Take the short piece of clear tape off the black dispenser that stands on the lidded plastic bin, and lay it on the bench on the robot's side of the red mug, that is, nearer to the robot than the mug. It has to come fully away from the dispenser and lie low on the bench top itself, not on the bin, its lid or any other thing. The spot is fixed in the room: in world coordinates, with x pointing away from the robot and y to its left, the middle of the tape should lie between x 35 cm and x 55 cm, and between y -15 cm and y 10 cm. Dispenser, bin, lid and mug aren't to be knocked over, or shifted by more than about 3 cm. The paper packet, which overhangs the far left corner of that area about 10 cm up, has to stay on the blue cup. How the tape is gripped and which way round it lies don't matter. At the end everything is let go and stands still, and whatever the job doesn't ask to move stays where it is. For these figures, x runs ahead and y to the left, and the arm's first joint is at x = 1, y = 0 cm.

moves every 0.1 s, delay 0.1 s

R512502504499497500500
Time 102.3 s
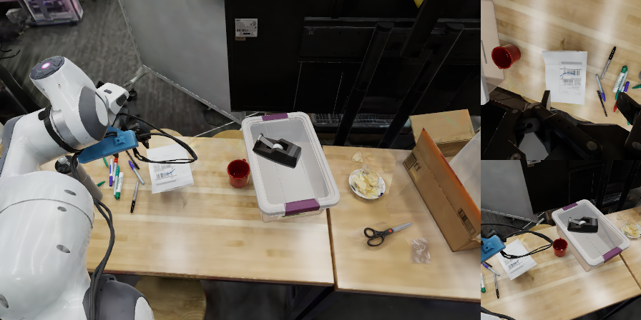C555 R424673381516598515404519478088e448603256

R523504508498493501500
R543508514497487501492
R558512519496483502492
R569515523496480503487
R572516525496478503494
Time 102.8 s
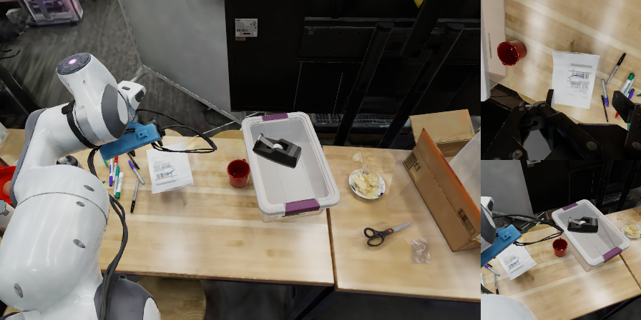C555 R437675385514598513408518466080e450603258

R572517526495477504489
R570515527495476504495
R568513529495476504490
R568512532496476504495
R569512533496476504488
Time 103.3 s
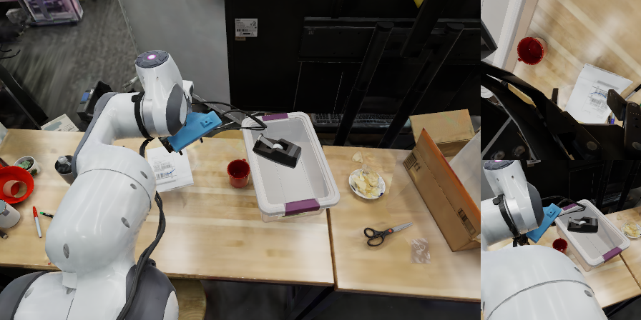C555 R463681392509599510419513443068e454603265

R570512534496476504492
R571512535495476504488
R572512534494476504495
R572512533494476504490
R572511533494476504494
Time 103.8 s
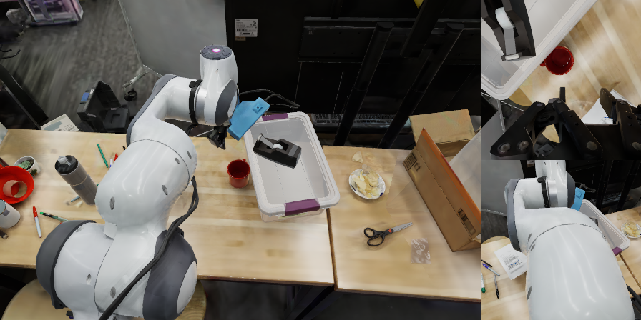C555 R491686401505600506438508422051e459606281

R566510531494480504493
R560509530495484504500
R548507527497490503500
R539505524498494503500
R526501518499496502500
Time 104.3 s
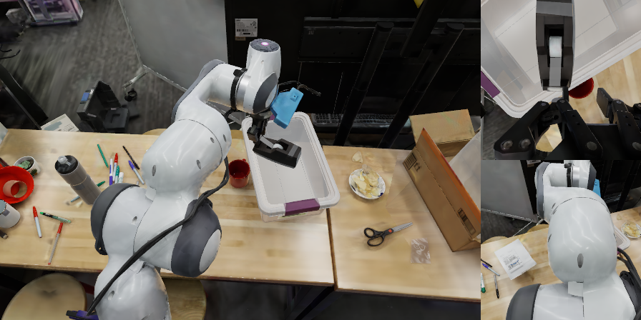C555 R517692411502600500457501410043e467615300

R517498514499497502500
R509496509500498503500
R503496506500498503500
R501496504500499503500
R500496502
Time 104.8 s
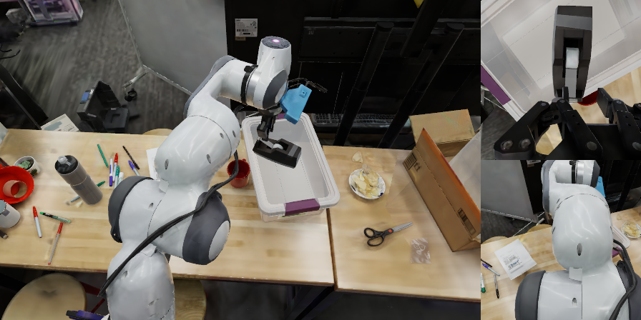C555 R523693414502600500459501409043e470619306

R500496502
R500497501
R501498501
hold
hold
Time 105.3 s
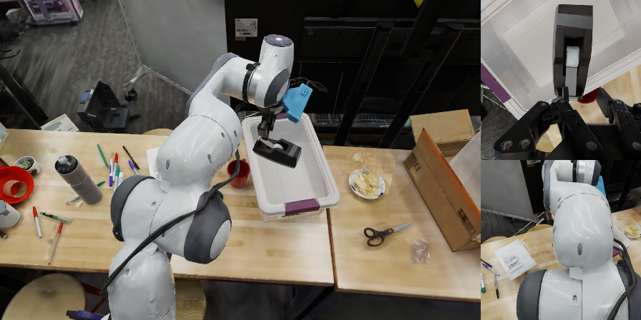C555 R523692415500600500459500409043e470620307

hold
hold
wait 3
R500508503
R500517507500501500500
R500526507500502500500
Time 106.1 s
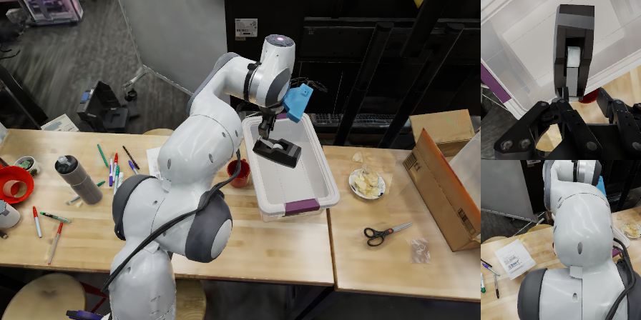C555 R523693415500600499460499409043e471620308

R501533508
R501533508502503499500
R501532506502502499500
R500525503502502499500
R499519502502502499500
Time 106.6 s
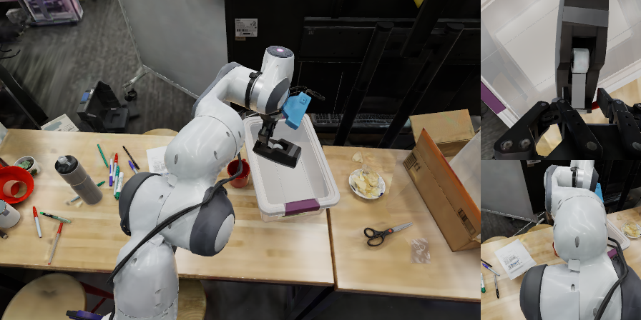C555 R524703417499600497459497409043e472623311

R498512501503502499494
R498509501503502499494
R497506501503502499495
R497504501503502499500
R497503501502502499500
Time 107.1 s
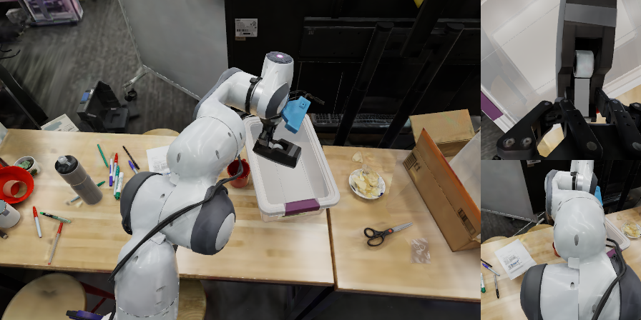C555 R524707417499600497459497409037e472624312

R497503500502502499500
R497502500502502499500
R497502500502502499500
R497502500
R497500499
R497498498
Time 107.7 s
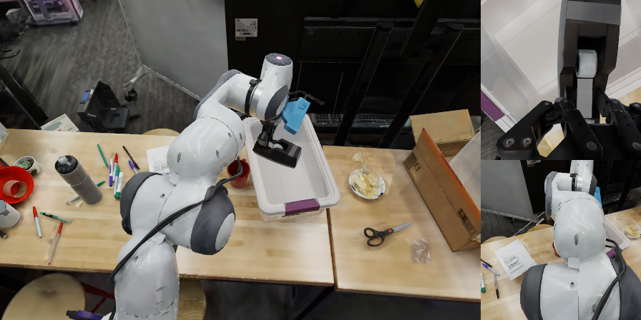C555 R524708418499600499458499409037e472624312

R499497497
R500497497
R501499498
hold
R502501500
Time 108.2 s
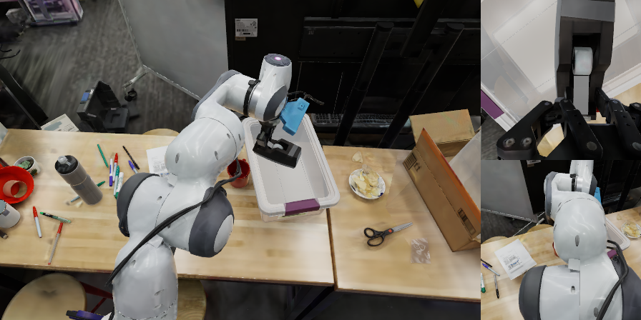C555 R523707417499600500457499410037e471622310

R502502501
R502501501
R502501501
R502501501
R502501501
R502501501
hold
R501501501500500499463
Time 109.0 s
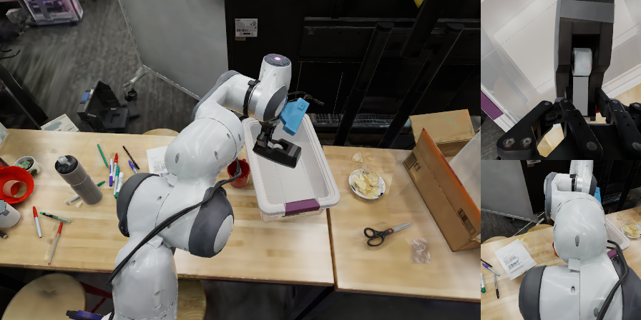C555 R523707417500600499457499410037e471622310

R501500501500500500463
R500500501500500500465
R500499501500500500474
R500497500500500500481
R500493500500500500481
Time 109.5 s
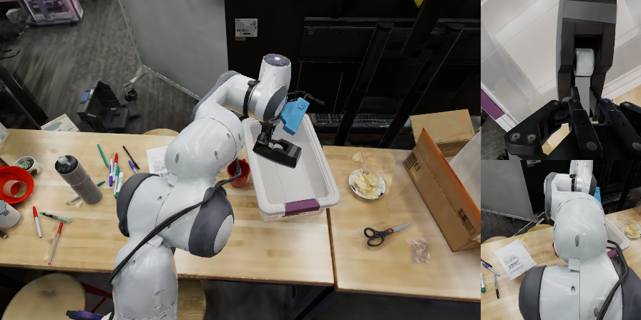C555 R523707417500600500457500410019e471622310

R500486500500500500481
R500478500
R500473499
R499470498
R498473495
R497479495
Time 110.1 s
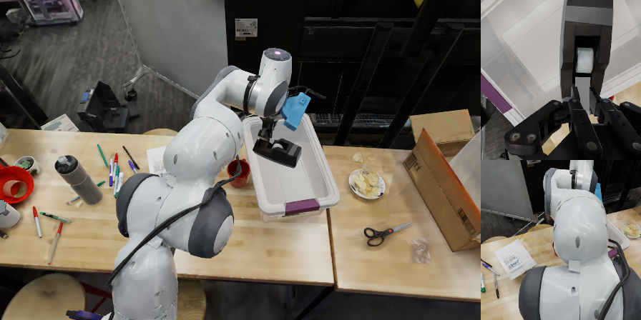C555 R524702418501600502457502410019e471622310

R497485495
R497490495
R497493495
R497494495
R497494495
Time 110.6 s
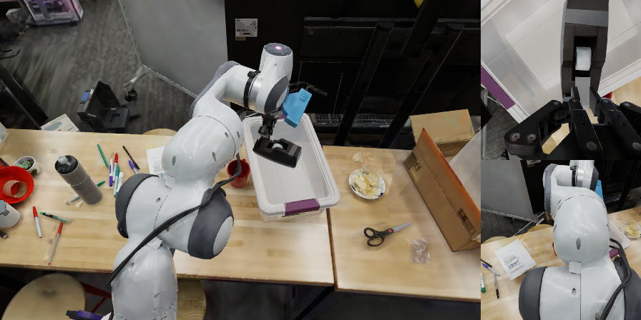C555 R524699418501600502457502410019e471622309

R497494496
R498496498
R499497498
hold
hold
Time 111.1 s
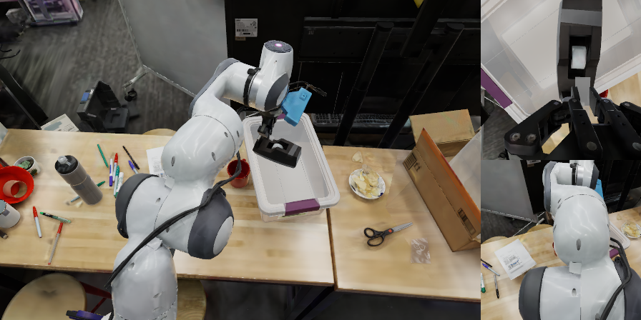C555 R523698417500600500457500410019e471622309

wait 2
R490500492500503500490
R481500483500505500490
R465502468500510500490
R452503457500513500490
R440510446501516499490
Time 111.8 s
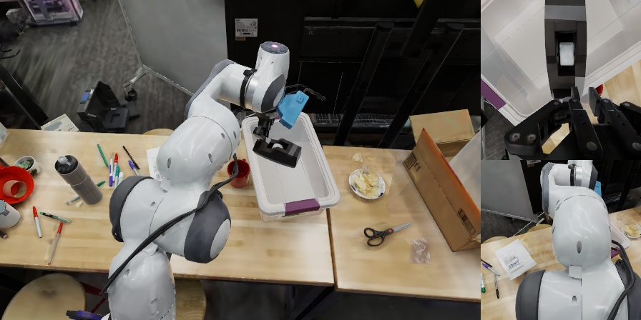C555 R519697413499600498451498413019e469618305

R432516438502519499490
R430527433503520499490
R430535430504521499490
R435546432504521499490
R439554435504521499490
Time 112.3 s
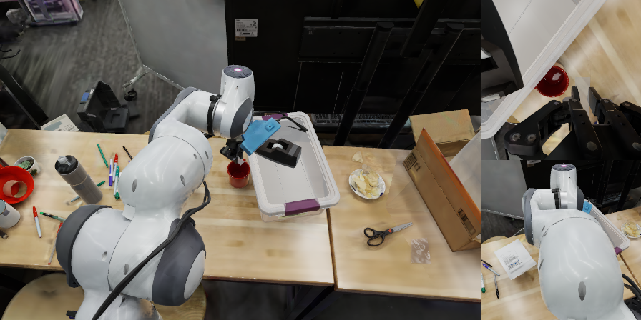C555 R498702396500600496434497425019e461608287

R446563442504522499490
R452569448504522499490
R461577457504521499490
R468581464504519499490
R478577474503513499490
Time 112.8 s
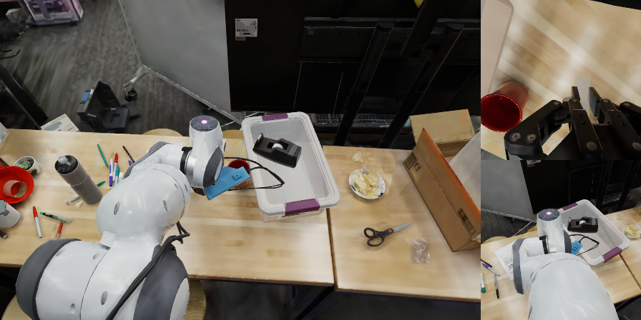C555 R476728374500600497415498448019e457604275

R485572483503508500490
R492560493503504500490
R496550499502503500490
R498538502502502500490
R499529504502502501490
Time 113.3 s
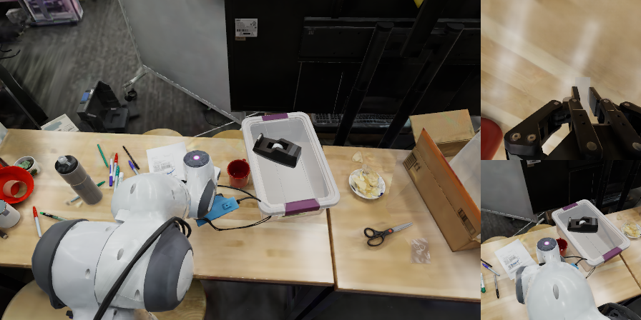C555 R471751367501600498411499454019e457606284

R500519504503502501490
R500513505503502501490
R500508505503502501490
R500505504503501501490
R500504504503501501490
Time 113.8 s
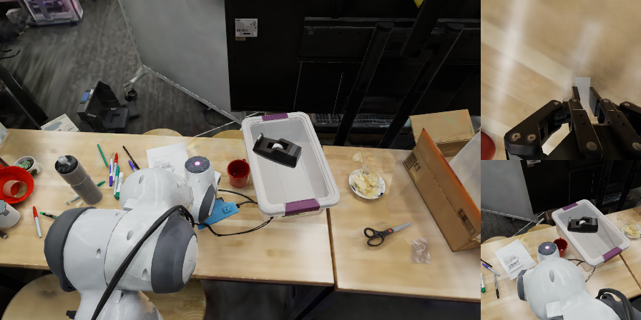C555 R471757367501600498411499455019e458608289

R500503504503501501490
R499504504
R500504504
R500504502
R500503500
hold
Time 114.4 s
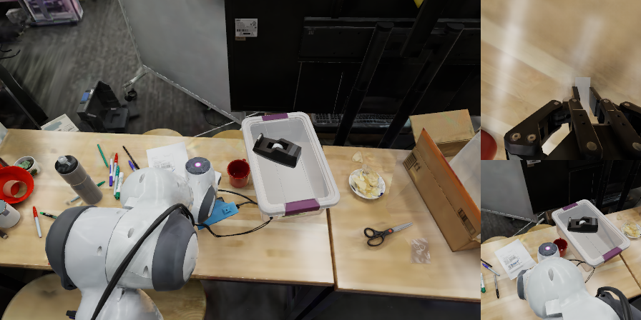C555 R471757369500600500410500456019e458608290

hold
hold
hold
hold
hold
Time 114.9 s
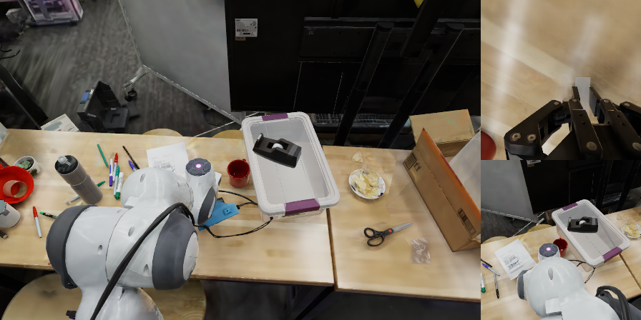C555 R471758368500600500411500455019e458609290

hold
R500498500500500500520
R500498500500500500520
R500496500500500500540
R500494500500500500534
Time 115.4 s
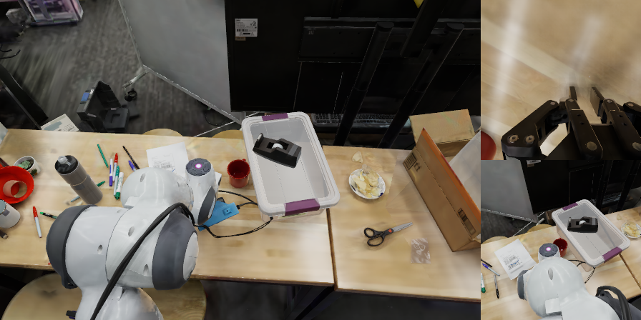C555 R471758368500600500411500455030e458608290

R500480500500500500540
R500467500499500500536
R500450498499500500536
R500436497498500500527
R500434496498500499519
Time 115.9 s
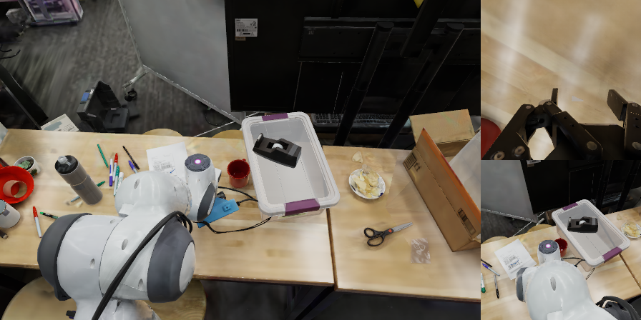C555 R471751369499600501411500455074e457607284

R501437496498501499510
R502456495
R503475495498501498500
R504490495497501498500
R505497495497501498500
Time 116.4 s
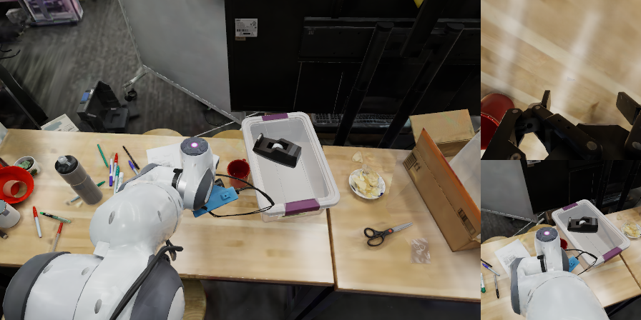C555 R470733370498600503411499455088e456603270

R505499495496501498500
R505499495497501498500
R504499497497501498500
R503498500
R502498501
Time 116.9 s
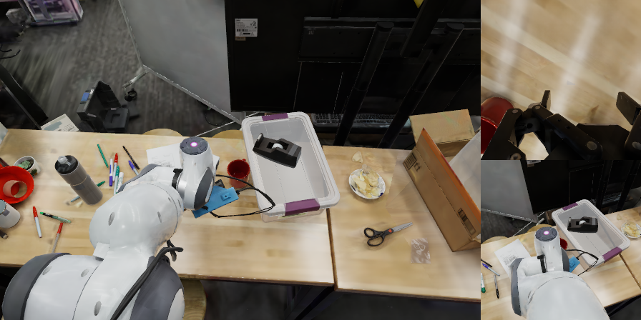C555 R470733368499600500411499455088e456603269

R501498502
R501499502
hold
hold
hold
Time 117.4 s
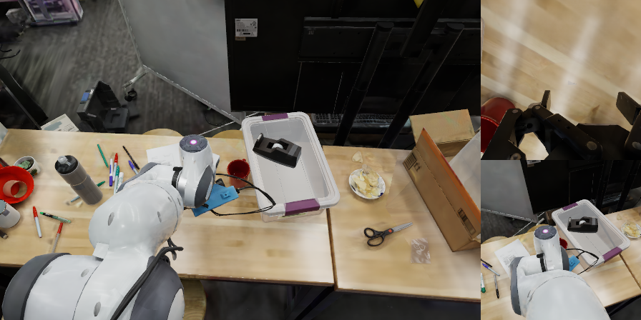C555 R471732368500600500410500456088e456603269

hold
hold
hold
hold
hold
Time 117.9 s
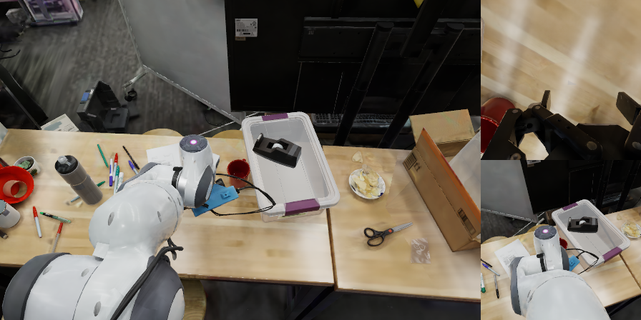C555 R471732368500600499410500456088e456603269

hold
hold
hold
hold
hold
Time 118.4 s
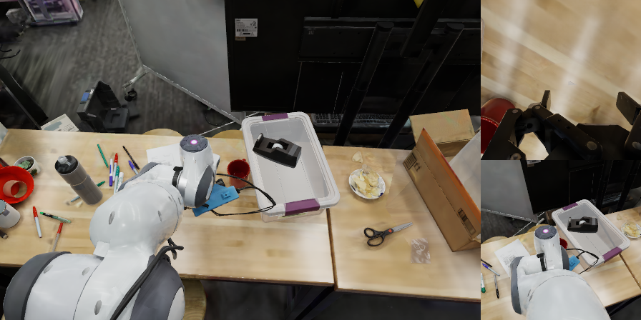C555 R471733368500600499410500456088e456603270

done
